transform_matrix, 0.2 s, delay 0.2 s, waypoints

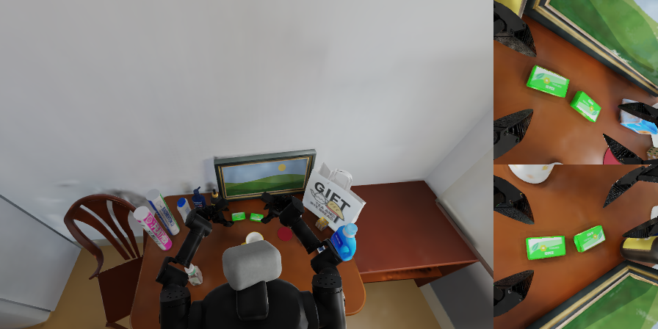R 572 -109 71, 24 48 -84, 93 -36 5, 74. L 583 87 64, 30 -57 -76, -93 -35 -11, 82. Camera -98 2 1296, 67 -3 -74, -7 -100 -3
right matrix: 0.282 0.930 0.237 0.572 0.796 -0.365 0.483 -0.109 0.535 0.052 -0.843 0.071; gripper: 0.074
left matrix: 0.205 -0.932 0.299 0.583 -0.743 -0.347 -0.572 0.087 0.637 -0.105 -0.763 0.064; gripper: 0.082

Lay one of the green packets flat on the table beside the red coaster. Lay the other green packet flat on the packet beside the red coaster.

right matrix: 0.283 0.930 0.235 0.579 0.796 -0.365 0.484 -0.092 0.535 0.050 -0.843 0.041; gripper: 0.073
left matrix: 0.204 -0.933 0.298 0.594 -0.743 -0.346 -0.573 0.067 0.637 -0.105 -0.764 0.037; gripper: 0.083
